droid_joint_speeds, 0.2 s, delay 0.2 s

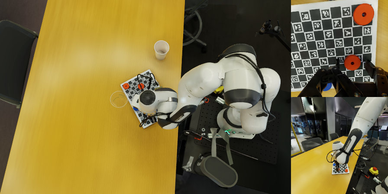R joints 10 14 2 -145 -8 157 -19, 435 94 28, -5 -6 -100, -61 79 -1, 56. Camera 370 421 1404, 8 -29 -95, -96 -29 0

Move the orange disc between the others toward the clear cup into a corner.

[-0.04, 0.01, 0.03, 0.01, 0.06, -0.02, -0.07, 0.82]
